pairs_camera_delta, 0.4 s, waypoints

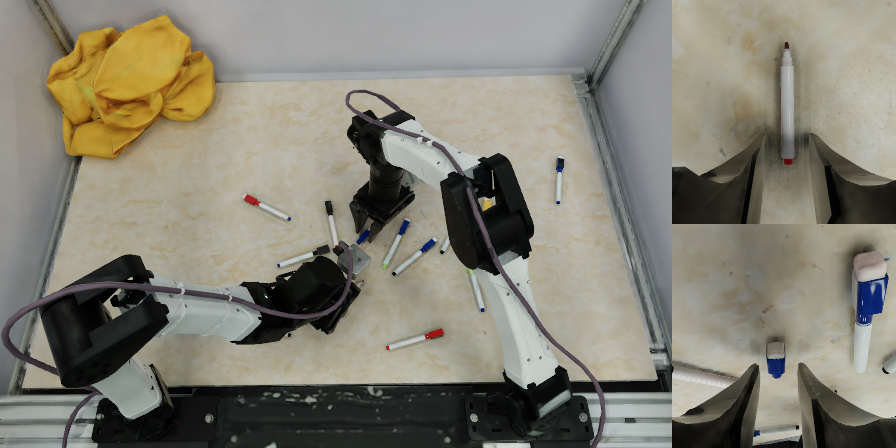R 62 12 1079, -1 56 83, 73 57 -38, 26. L 2 145 1011, 52 -10 85, 72 59 -37, 28. Camera 975, -3 -48 -87

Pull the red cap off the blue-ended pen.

R: position x=+56 y=-24 z=-36 rotation rx=+0.9 ry=+0.8 rz=+2.4 grip=+34 | L: position x=-10 y=-35 z=-30 rotation rx=+0.0 ry=-4.1 rz=-7.6 grip=+1
